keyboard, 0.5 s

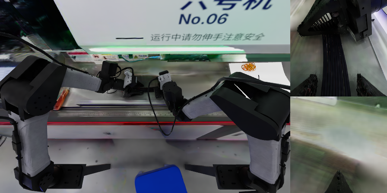R 69 544 377, -27 34 90, 95 -6 31, 0. L -25 547 328, 93 37 -2, -3 4 -100, 46. Camera 560, -1 89 46, 100 1 0

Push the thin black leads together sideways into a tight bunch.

R> d1 L> z2
